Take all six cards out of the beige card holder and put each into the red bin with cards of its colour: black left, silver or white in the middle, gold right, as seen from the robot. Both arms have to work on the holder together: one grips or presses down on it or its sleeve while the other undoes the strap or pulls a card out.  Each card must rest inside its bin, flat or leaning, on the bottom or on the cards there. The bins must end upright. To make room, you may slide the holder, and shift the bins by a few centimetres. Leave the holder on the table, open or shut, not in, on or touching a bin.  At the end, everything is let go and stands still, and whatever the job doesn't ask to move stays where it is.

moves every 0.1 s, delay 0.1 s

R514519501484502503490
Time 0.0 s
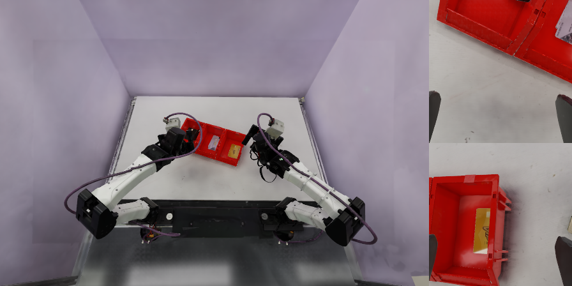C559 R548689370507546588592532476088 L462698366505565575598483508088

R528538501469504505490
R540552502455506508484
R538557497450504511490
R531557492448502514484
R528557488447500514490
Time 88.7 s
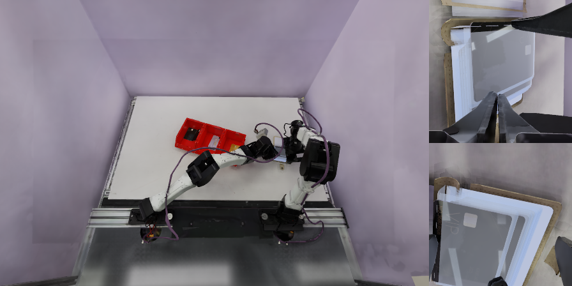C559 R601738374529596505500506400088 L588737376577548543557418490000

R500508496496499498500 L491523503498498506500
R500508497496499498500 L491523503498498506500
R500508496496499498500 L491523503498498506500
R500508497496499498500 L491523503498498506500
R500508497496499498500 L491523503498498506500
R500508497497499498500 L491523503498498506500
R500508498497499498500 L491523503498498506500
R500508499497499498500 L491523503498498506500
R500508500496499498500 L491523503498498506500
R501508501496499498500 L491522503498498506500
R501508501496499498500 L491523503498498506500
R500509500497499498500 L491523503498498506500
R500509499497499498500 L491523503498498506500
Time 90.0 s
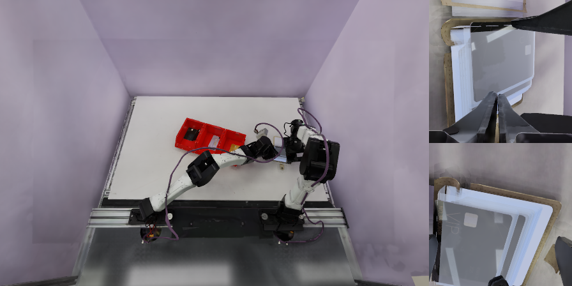C559 R601738374528596504500504400088 L588737376577547543557418489000

R500509499497499498500 L491523503498498506500
R500509500497499498500 L491523503498498506500
R500509500497499498500 L491522503498498506500
R500509500497499498500 L491523502498498506500
R500509500497499498500 L491522503498498506500
R501509501 L491523502498498506500
R501509502 L491522503498498506500
R501509504498499498500 L491523502498498506500
R501509505 L491523503498498506500
R501509505 L491522503498498506500
R501509505 L491522503498498506500
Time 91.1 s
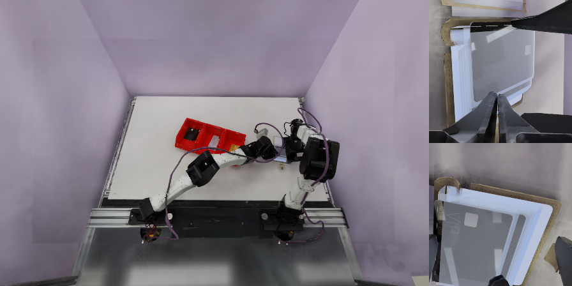C559 R601738375528596503500503400088 L588737376577547543557418489000

R501509505 L491523503498498506500
R501509505 L491523503498498506500
R501509505 L491523503498498506500
R501509505 L491523502498498506500
R501509505 L491522503498498506500
R501509505 L491523503498498506500
R502510507501499498500 L491523503498498506500
R503510509503498498500 L491523503498498506500
R503511511504498498500 L491523503498498506500
R503511513505498498500 L491523502498498506500
R503511513505498498500 L491523503498498506500
R503511512505498498500 L491522503498498506500
R503511511504498498500 L491523502498498506500
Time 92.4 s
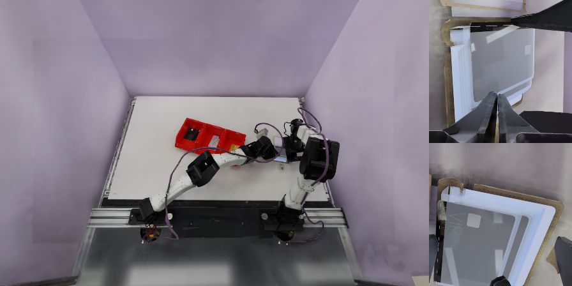C559 R601738375529596504500504400088 L588737377577547543556418489000

R503511510504498498500 L491523502498498507500
R503510510503499498500 L491523502498498507500
R502510509503499498500 L491523502498498507500
R502510509503499499500 L491523502498498507500
R502510509503499499500 L491523502498498507500
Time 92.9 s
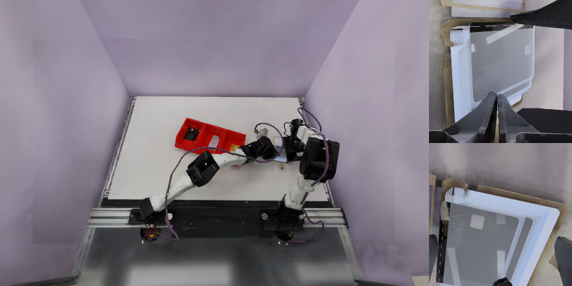C559 R601738376529596505501505400088 L588737377577547543556418489000

R502508507 L491523502498498507500
R502507506502499499500 L491523502498498507500
R501505505 L491523502498498507500
R501504504501499499500 L491523502498498507500
R501502503500500499500 L491523502498498507500
R501501502 L491523502498498507500
R501502502 L491523502498498507500
R501503502 L491523502498498507500
R500502499498500499500 L491523502498498507500
R499502496497500499500 L491523502498498507500
R499501493496501499500 L491523502498498507500
R498500491495501499500 L491523502498498507500
R498500491495501498500 L491523502498498507500
R498500489494501499500 L491523502498498507500
R497500486493501498500 L491523502498498507500
R498499486493500499500 L491523502498498507500
R498500486493500499500 L491523502498498507500
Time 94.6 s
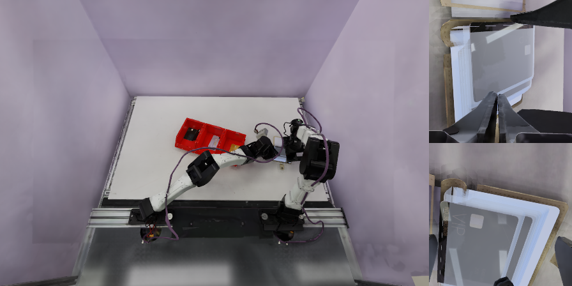C559 R601738376529596505499505400088 L588737377577547543556418489000

R498499486493499499500 L491523502498498507500
R498499486493499499500 L491522503498498507500
R498498486493499499500 L491522503498498507500
R498498486493499499500 L491522503498498507500
R498498486493499499500 L491522503498498507500
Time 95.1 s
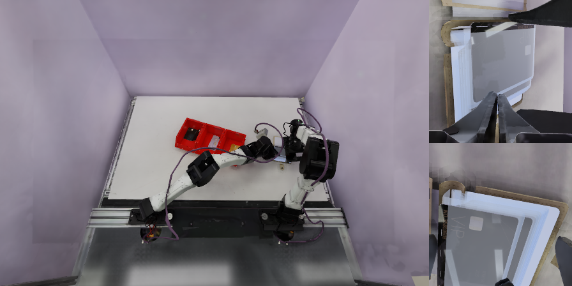C559 R601739376529596504498505400089 L588737377577547543556418489000

R498498487494499499500 L490522503498498507500
R498498487494499500500 L490522503498498507500
R498498487494499500500 L490522502498498507500
R498498487494499501500 L490523503498498507500
R498498487494499501500 L490523503498498507500
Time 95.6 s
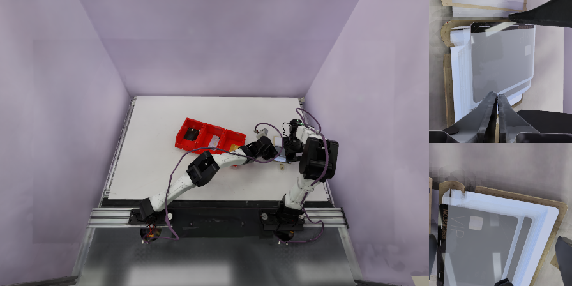C559 R601739375531595503498504400089 L588737376577547543556418489000

R497499487494499501500 L490522503498498507500
R497500487494499501500 L490522503498498507500
R497501487495499501500 L490522503498498507500
R497502487495499501500 L490522503498498507500
R497503487495499501500 L491522502498498507500
R497504487495499501500 L490523503498498507500
R497504487495499501500 L490522503498498507500
R497504487495499501500 L490523503498498507500
R497504487495499501500 L490522503498498507500
R497504487495499501500 L490523503498498507500
R497504487495499501500 L490522503498498507500
R497504487495499501500 L490523503498498507500
R498504487495499501500 L490522503498498507500
R497504487495499501500 L490522503498498507500
R497504488495499501500 L490522503498498507500
R498505488495499501500 L490522503498498507500
R498506489495499501500 L490522503498498507500
R498506489495499501500 L490522503498498507500
R498507489495499502500 L490522503498498507500
R498507490495499502500 L490523503498498507500
R498507490495499501500 L490523503498498507500
R498507490495499501500 L490523503498498507500
R498507490495499502500 L490522503498498507500
R498507489495499502500 L490522503498498507500
R498506490495499502500 L490522503498498507500
R498506490495499502500 L490522503498498507500
R497506490495499502500 L490522503498498507500
R498506490495499502500 L490523503498498507500
R498505494496499502500 L490523503498498507500
R499504497497498502500 L490522503498498507500
R500503501498498501500 L490522503498498507500
R501501505499498501500 L490522503498498507500
R501494505 L490522503498498507500
R500487504 L490522503498498507500
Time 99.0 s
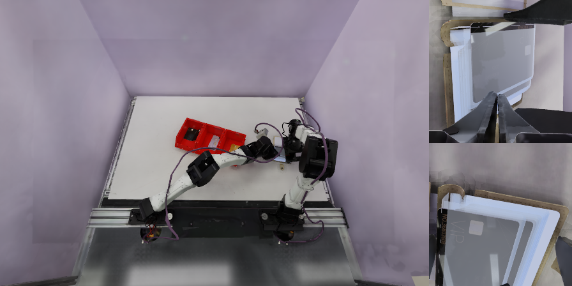C559 R601740376531595502498502400089 L588737376577547543556418489000

R500481504 L490522503498498507500
R501476504 L490522503498498507500
R500478505 L490523503498498507500
R500482505502498501500 L490522503498498507500
R505485509510486500483 L490522503498498507500
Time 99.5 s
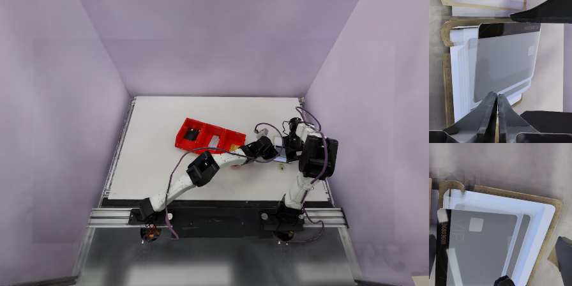C559 R601738375531595499498500400089 L588737376577547543556418489000

R511486513518475499483 L490522503498498507500
R515486516524464498471 L490522503498498507500
R516486515526458498481 L490522503498497507500
R517488518526455496470 L489523504498497507500
R516492520526453495480 L489523506498496507500
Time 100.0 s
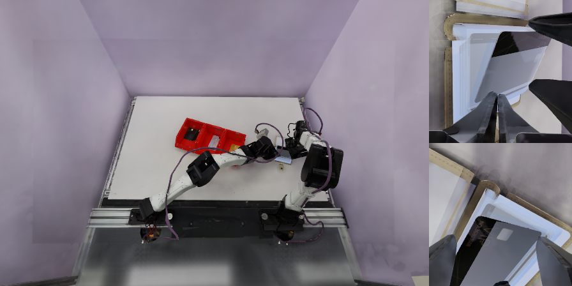C559 R605735378529592527524520405057 L588737376578547542556418489000

R517497521525454493472 L489524506498496508500
R516503520524456493483 L488523506498496508500
R512499530524467494491 L488523505498496508500
R511503532521478493500 L489522505498496507500
R510503530517487493500 L489522505498496507500
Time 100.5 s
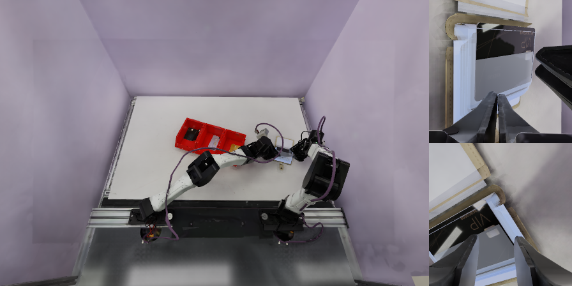C559 R608737376512586550560534427026 L589737376578546542555417489000

R506493531516492495500 L488522505498496507500
R505493529515494496500 L488523505498496508500
R505493528514496496500 L488523505498496508500
R505493528514496497500 L488523505498496508500
R505493527513496497500 L488523505498497508500
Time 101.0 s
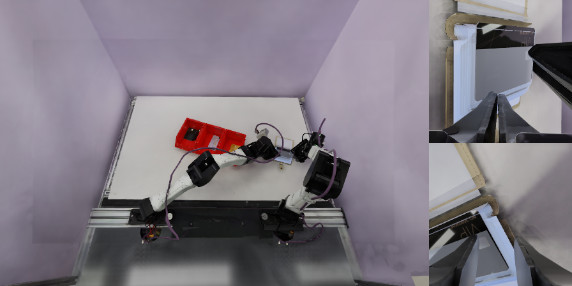C559 R609738376510584553565535432026 L589737376578546542555417489000

R505493527513497497500 L488523505498497508500
R505493526513497497500 L488523505498497508500
R505493526513497497500 L488523505498496508500
R504488517513497497500 L489523505498497508500
R502484509513497497500 L488522505498496508500
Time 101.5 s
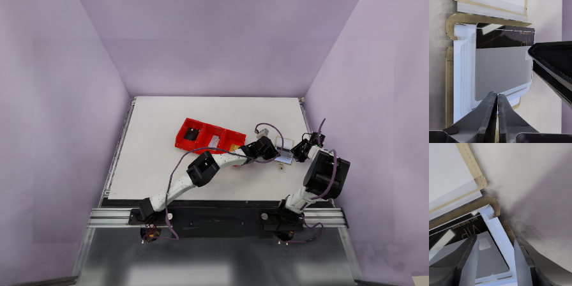C559 R609738377510584554565535433026 L589737376578546542555417489000

R501482504512497497500 L489522505498496507500
R501482504511497498500 L489522505498497507500
R502482509510497498500 L489522505498496507500
R505482515511497498500 L488523505498496508500
R507484522511498498500 L488523505498497508500
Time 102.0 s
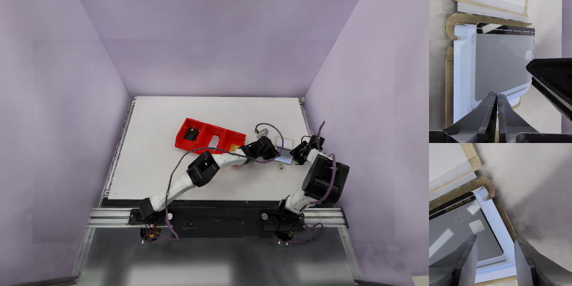C559 R607738373510583555566536434026 L589737376578546542555417489000

R508485527511498498500 L488523505498496508500
R508485527511498498500 L488523505498496508500
R509485530511498498500 L488523505498496508500
R510486532512498498500 L488523505498497508500
R511487535513498497500 L488523505498496508500
R511487535513498497500 L488523505498496508500
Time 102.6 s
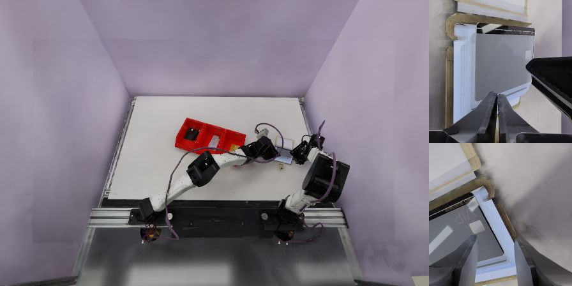C559 R607738373509584553566535433026 L589737376578546542555417489000

R511489535514499496500 L488522505498496508500
R511492534513499496500 L488522505498496508500
R511492532513499496500 L488523505498497508500
R511492532513499496500 L489522505498496507500
R511492531513499495500 L489522505498496507500
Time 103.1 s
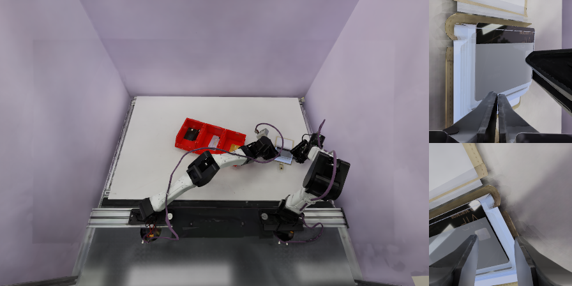C559 R608738375508584554566536434026 L589737376578546542555417489000

R511492531513499495500 L489522505498497507500
R511492531513499495500 L488523505498497508500
R511492531513499495500 L488523504498497508500
R511492531513499495500 L488523505498497508500
R511491531513499495500 L488523504498497508500
R511491531513499495500 L488523505498496508500
R511481532513499495500 L488523505498496508500
R512471534513499495500 L488523504498497508500
R512460535513499495500 L488523505498497508500
R513451536514499495500 L488523505498497508500
R513452537516499495500 L488523505498496508500
R513454540519499495500 L488522505498496508500
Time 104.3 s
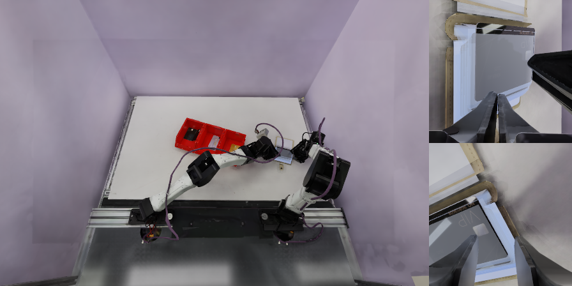C559 R608737374507587549565533432027 L589737376578546542555417488000

R512457540520499494500 L488522505498496508500
R512458541521499494500 L488522505498496508500
R514457544522499494500 L489522505498496507500
R514456546523498493500 L489522505498496507500
R514458544523499493500 L489522505498496507500
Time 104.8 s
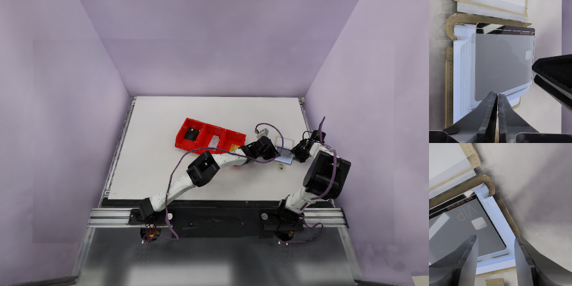C559 R608735374507588547565532431027 L589737376578546542555417488000

R511466536520499494500 L488523505498496508500
R508478528516499496500 L488523505498496508500
R507487522511499497500 L488523505498496508500
R507492518508500497500 L488523504498496508500
R507494514506500497500 L488523504498496508500
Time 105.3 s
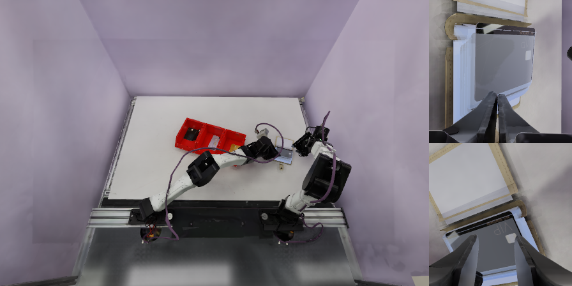C559 R610727381509581559567538436027 L589737376578546542555417488000

R506497510504500498500 L488523505498496508500
R503500506 L488523505498496508500
R502502503 L488523505498496508500
R501504500 L488523504498496508500
R500504499 L488523505498496508500
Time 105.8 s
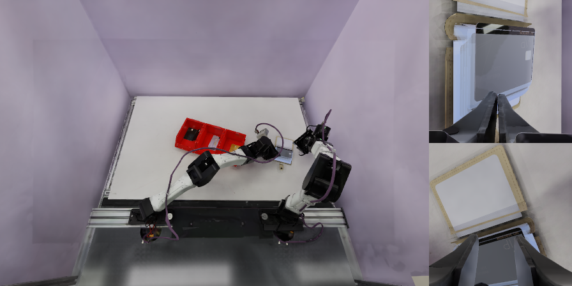C559 R611725385511577563568540439027 L589737376578546542555417488000

R500502498 L488523505498496508500
L488523504498496508500
L488523504498496508500
L488523505498496508500
R500505498 L488523505498496508500
R499510497 L488523505498496508500
R499514496 L488523504498496508500
R499517495 L488523504498497508500
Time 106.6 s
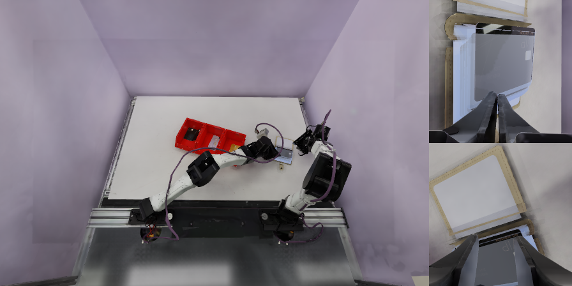C559 R611726385511577563568540439027 L589737376578546542555417488000

R497519493 L488523505498496508500
R497520491 L488523505498496508500
R497519492 L488524504498496508500
R497519492 L488523504498496508500
R498517492 L488523505498496508500
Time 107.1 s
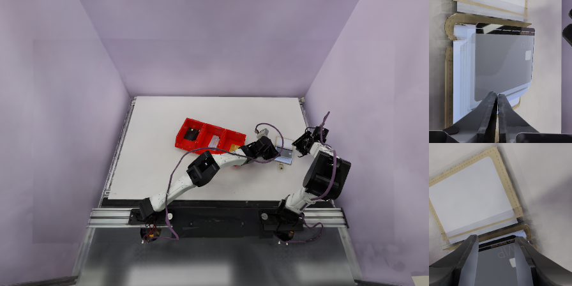C559 R611729385511577563568540439027 L589737376578546542555417488000

R498514492 L488523505498496508500
R498511493 L488523505498496508500
R498509493 L488523505498496508500
R498510492 L488523505498496508500
R498509492 L488523505498496508500
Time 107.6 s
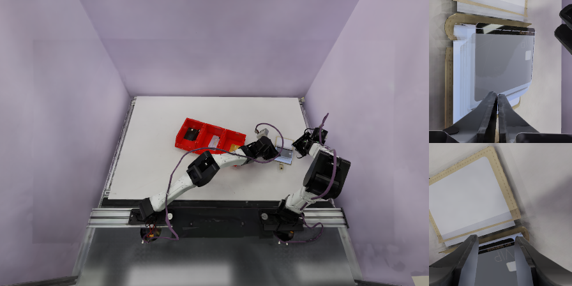C559 R611731385511577563568540439027 L589737376578546542555417488000

R499506495 L488523504498496508500
R500502498 L488523505498496508500
L488523505498496508500
L488523505498496508500
R501503498500501500500 L488523505498496508500
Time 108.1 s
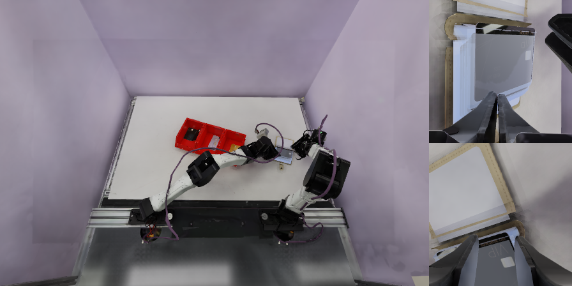C559 R610733383511578562568540438027 L589737376578546542555417488000

R502505496 L488523505498496508500
R503507495 L488523505498496508500
R503507496500502500500 L488523505498496508500
R503505498 L488523505498496508500
R503505498 L488523505498496508500
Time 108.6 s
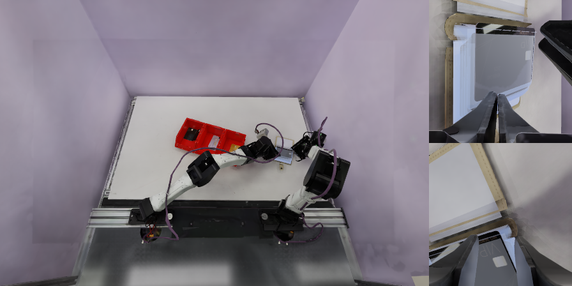C559 R610735382511578562567540438027 L589737376578546542555417488000

R504505498501502499500 L488523505498496508500
R503504498 L488523505498496508500
R502502499 L488523505498496508500
R502500501 L488523505498496508500
R503499502 L488523505498496508500
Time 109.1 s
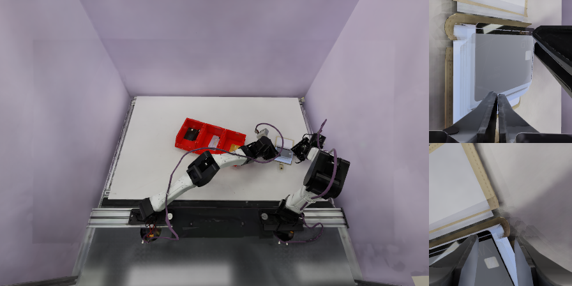C559 R611737381512578562567540437027 L589737376578546542555417488000

R503499501 L488523505498496508500
R502499500 L488523505498496508500
R502499500 L488523505498496508500
L488523505498496508500
L488523505498496508500
L488523505498496508500
R502500501 L488523505498496508500
R502502501499500501500 L488523505498496508500
R502503501 L488523505498496508500
R502504502 L488522505498496508500
R501503503499499501500 L488522505498496508500
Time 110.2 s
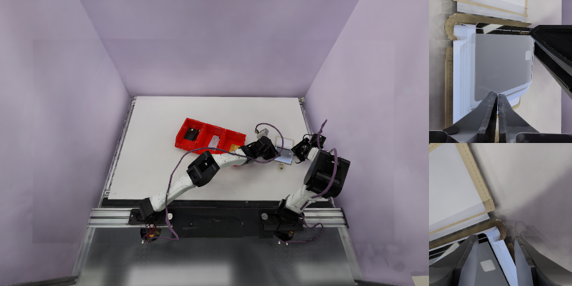C559 R611738380512578562566540437027 L589737376578546542555417488000

R501504503 L488522505498496508500
R501505503 L488522505498496507500
R501506502498498501500 L489522505498496507500
R501506502 L488522505498496507500
R501506502 L488523505498496508500
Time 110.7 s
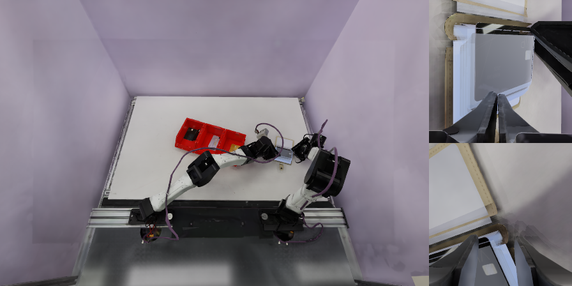C559 R611738381510577562566542437026 L589737376578546542555417488000

R501506502 L488524504498496508500
R501506502 L488523505498496508500
R501506501 L488523504498496508500
R501506500 L488523504498496508500
R501505498 L488523504498496508500
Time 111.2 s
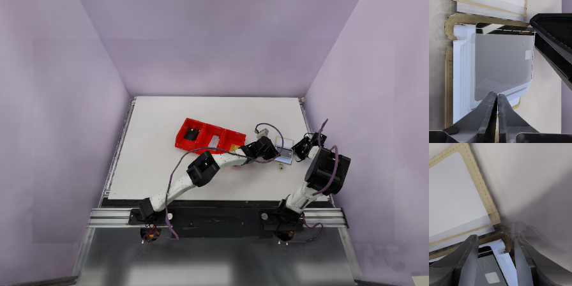C559 R612739383510577563566542438026 L589737376578546542555417488000

R500504497 L488524505498496508500
R499503497 L488523505498496508500
R499503497 L488523504498496508500
R499503497 L488523504498496508500
R500503497 L488523504498497508500
R500503497 L488524504498496508500
R500502497 L488523504498496508500
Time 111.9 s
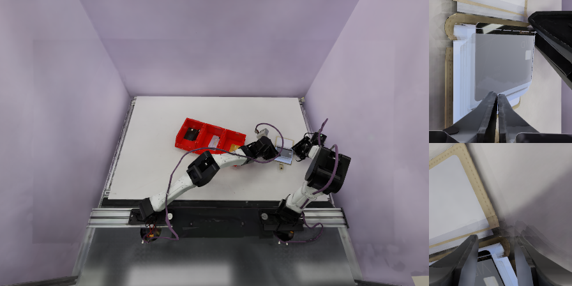C559 R612739383510578562566542438026 L589737376578546542555417488000

R500502497 L488523504498496508500
R499502497 L488523505498496508500
R499502497 L488523504498497508500
R499502497 L488523504498496508500
R499502497 L488523505498496508500
R499502497 L488523505498496508500
R499502498 L488523504498497508500
R499502497 L488523504498496508500
R499502497 L488523505498496508500
R499502498 L488523505498496508500
R499502498 L488523505498496508500
R499502498 L488523505498496508500
R499502498 L488523504498496508500
R499502498 L488523504498496508500
R499502498 L488523505498496508500
R500492499 L488524504498497508500
R500481501 L488523504498496508500
R500472503 L488523505498496508500
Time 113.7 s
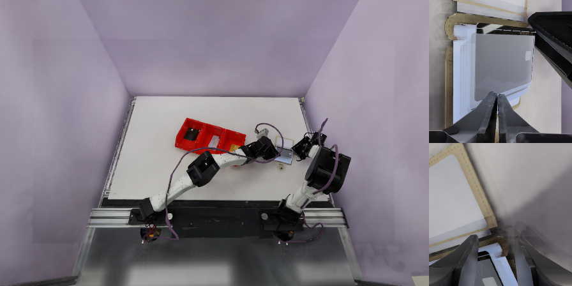C559 R613739383510579561566541437026 L589737376578546542555417488000

R500464505 L488523504498496508500
R496465509498495499509 L488523505498496508500
R493466516496490497509 L488523505498496508500
R490468523495485494517 L488523505498496508500
R486475524493481494511 L488523504498497508500
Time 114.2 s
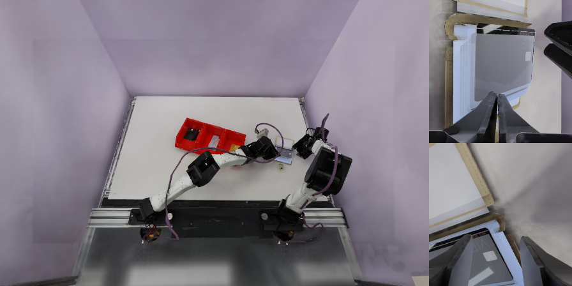C559 R612734381508585551568533435036 L589737376578546542555417488000

R483487519489480495518 L488523504498496508500
R483493515487481495511 L488523505498496508500
R484493515487481495519 L488524505498496508500
R484491516488481494512 L488523505498496508500
R485492517488481495520 L488523504498497508500
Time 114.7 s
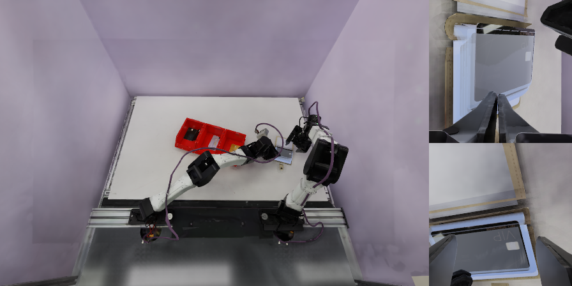C559 R606732384503594534584516448063 L589737376578546542555417488000

R485493516488481495512 L488523504498496508500
R486496515488482495518 L488523504498496508500
R486497513489483495510 L488523504498497508500
R489499512494488497507 L488523505498496508500
R493500510499493499500 L488523504498496508500
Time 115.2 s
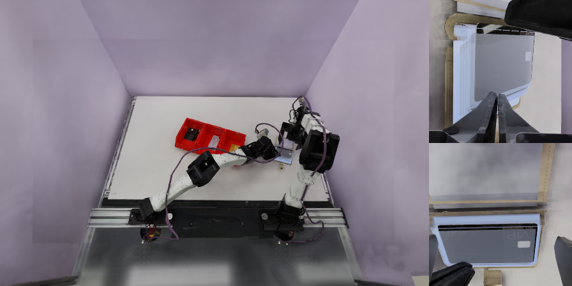C559 R602733387504599514594501467087 L589737376578546542555417488000

R496500511503498500500 L488523505498496508500
R497500514506500500500 L488523504498497508500
R497503515506500500500 L488523504498496508500
R496506515507500501500 L488523504498497508500
R496506515507500501500 L488523505498496508500
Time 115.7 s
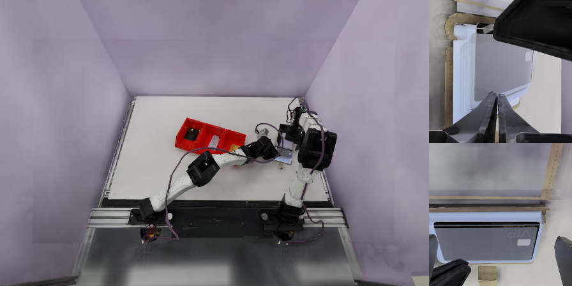C559 R601735385505599509596498471088 L589737376578546542555417488000

R496504517507501501500 L488524505498496508500
R496500519508501501500 L488523505498496508500
R496499520508501501500 L488523504498496508500
R496498520509501501500 L488523504498497508500
R496498520509501501500 L488523505498496508500
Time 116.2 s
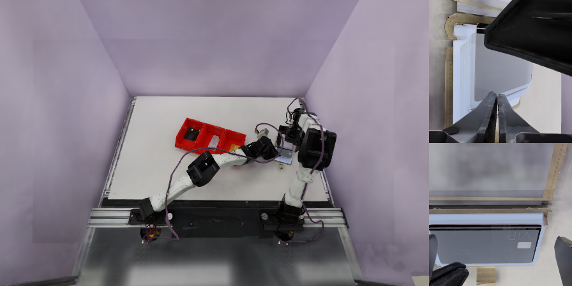C559 R601736384505600508596498472088 L589737376578546542555417488000

R496498519508501501500 L488523504498496508500
R496498515506500501500 L488523504498496508500
R496498510504501501500 L488523504498496508500
R497498506503501501500 L488524505498496508500
R499498504 L488523505498496508500
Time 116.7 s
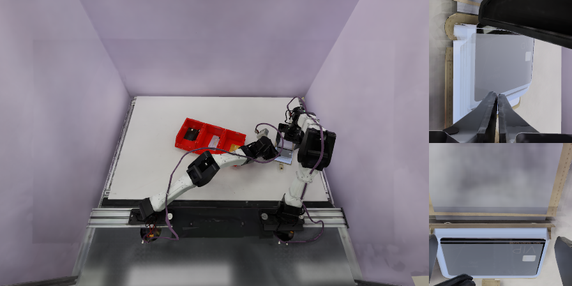C559 R601736388505599514596499472088 L589737376578546542555417488000

R500498502 L488523505498496508500
L488523505498496508500
L488523504498497508500
L488523505498496508500
L488523505498496508500
L488523505498496508500
L488523504498496508500
L488523504498496508500
L488523505498496508500
R501500499506501498500 L488523505498496508500
R500502498513501496500 L488524504498497508500
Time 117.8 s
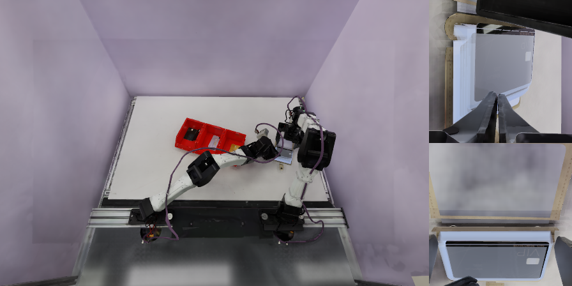C559 R600736389505599516596500471088 L589737376578546542555417488000

R500504497513501496500 L488523504498496508500
R500499500513501496500 L488523504498496508500
R500501500507501498500 L488523505498496508500
R501505501504501498500 L488524505498496508500
R500504500503501499500 L488523504498496508500
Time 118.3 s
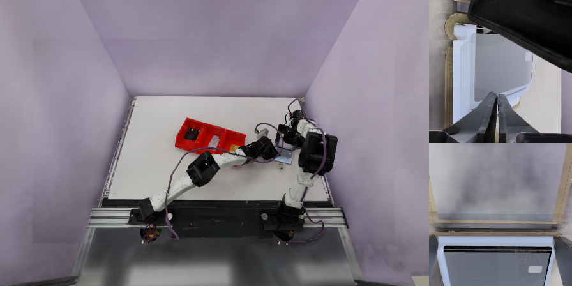C559 R600738388507596526596501470088 L589737376578546542555417488000

R500502499 L488523504498496508500
R500502498 L488523505498496508500
R500501497 L488523505498496508500
R500501498 L488523504498496508500
R500501497 L488523505498496508500
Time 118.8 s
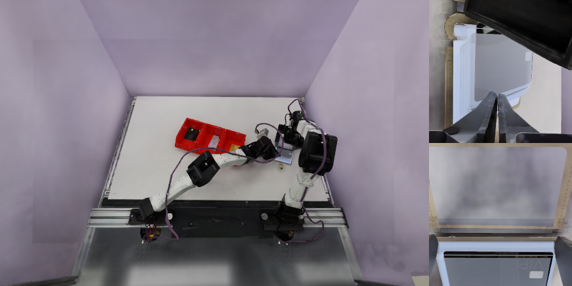C559 R600739389508596527595501470088 L589737376578546542555417488000

R500500497 L488523505498496508500
R500498498 L488523505498496508500
R500497498 L488523505498496508500
R500498498 L488523505498496508500
R500499498 L488523505498496508500
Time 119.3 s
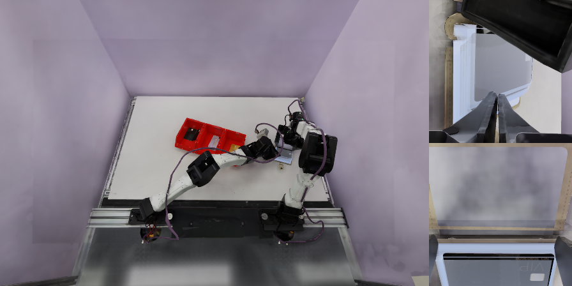C559 R600739389508595529595501470088 L589737376578546542555417488000

R500500497 L488523505498496508500
R500500498 L488523504498497508500
R500500498 L488523505498496508500
L488523505498496508500
L488523505498496508500
R500500498 L488523504498496508500
R501501497 L488523505498496508500
R500501496 L488523505498496508500
R500501495 L488523505498496508500
R500501494 L488523504498496508500
R499502493 L488523505498496508500
R499503493 L488523504498496508500
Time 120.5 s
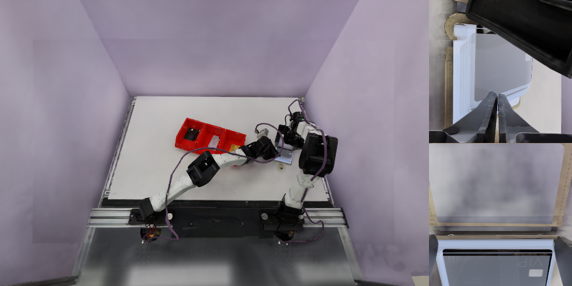C559 R600738389509595530595501470088 L589737376578546542555417488000

R499504493 L488523505498496508500
R499504494497500501500 L488523505498496508500
R499505494496500501500 L488523505498496508500
R499505494496500501500 L488523505498496508500
R499505494496500501500 L488523505498496508500
R499505494496500501500 L488523505498496508500
R499504494497500501500 L488523505498496508500
R500504496 L488523505498496508500
R500504496 L488523505498496508500
R500504496 L488523505498496508500
R500504496 L488523505498496508500
R500504496 L488523505498496508500
R500504496 L488523505498496508500
R500503496 L488523505498496508500
R500503497 L488523505498496508500
R500503497 L488523505498496508500
R499503497 L488523505498496508500
R499503497 L488523505498496508500
